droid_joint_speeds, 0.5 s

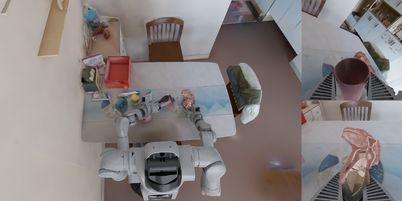R joints -103 -8 14 -146 12 -62 11, 460 -262 88, 78 12 -61, 11 -99 -6, 44. L joints 79 -4 2 -133 -48 79 4, 470 -80 178, 54 -72 -43, -39 -67 63, 74. Camera -122 44 1322, 47 -1 -88, -4 -100 -1

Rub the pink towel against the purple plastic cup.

[-0.49, 0.68, 0.33, 0.12, 0.57, 0.72, 0.54, 1.00, -0.68, 0.32, 0.24, 1.38, -0.84, -0.03, -0.69, 0.72]
